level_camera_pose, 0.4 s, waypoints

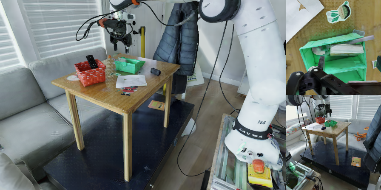R -124 256 911, 0 100 0, -79 0 61, 87. Camera 369, 0 52 86, 100 0 0
R469564478500600500421500561087

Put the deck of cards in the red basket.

R469575478500600500420500560087
